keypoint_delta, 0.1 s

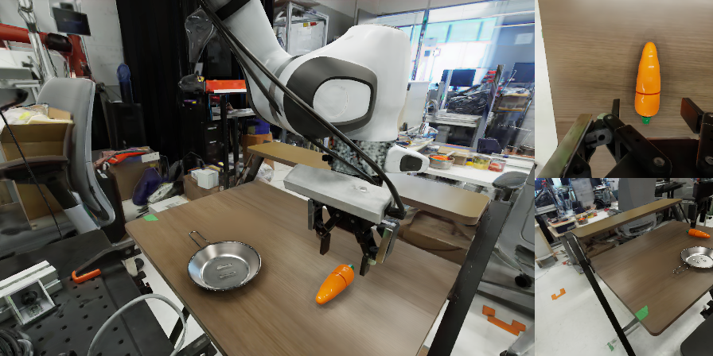R 133 294 361, -1 100 -1, -73 0 69, 72. Camera 356, 0 37 93, 100 -1 0

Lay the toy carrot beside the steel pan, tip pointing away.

R499521503501500500502500501
